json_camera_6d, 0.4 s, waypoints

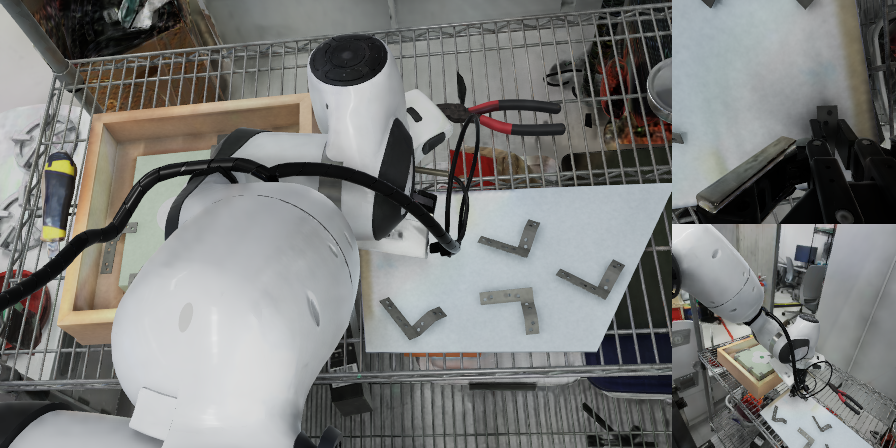R 65 4 942, 16 44 88, -96 -12 23, 15. Camera 866, -16 -45 -88
{"arm": {"position": [0.065, 0.004, 0.942], "rotation": [-0.212, 0.889, -0.407, -0.965, -0.123, 0.234], "gripper": 0.015}}

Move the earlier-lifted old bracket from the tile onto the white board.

{"arm": {"position": [0.065, 0.006, 0.940], "rotation": [-0.214, 0.888, -0.408, -0.964, -0.123, 0.237], "gripper": 0.004}}
